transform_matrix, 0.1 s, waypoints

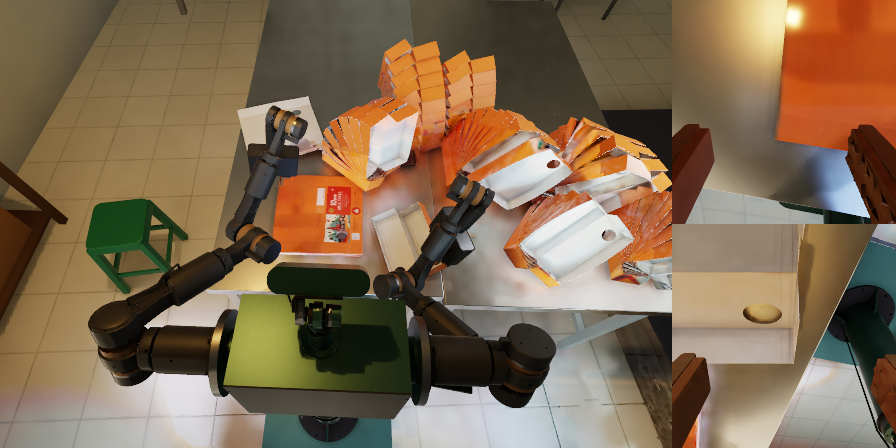R 356 -311 169, -7 25 -97, -97 -26 1, 50. L 551 188 243, -1 14 -99, 9 -99 -14, 40. Camera -153 -34 1195, 51 2 -86, 4 -100 0
right matrix: 0.251 -0.965 -0.074 0.356 -0.932 -0.262 0.249 -0.311 -0.260 0.007 -0.966 0.169; gripper: 0.050
left matrix: 0.996 0.093 -0.007 0.551 0.093 -0.986 0.136 0.188 0.005 -0.137 -0.991 0.243; gripper: 0.040

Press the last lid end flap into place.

right matrix: 0.266 -0.961 -0.074 0.363 -0.929 -0.276 0.245 -0.319 -0.256 0.003 -0.967 0.181
left matrix: 0.995 0.095 -0.011 0.550 0.096 -0.985 0.141 0.187 0.003 -0.141 -0.990 0.240
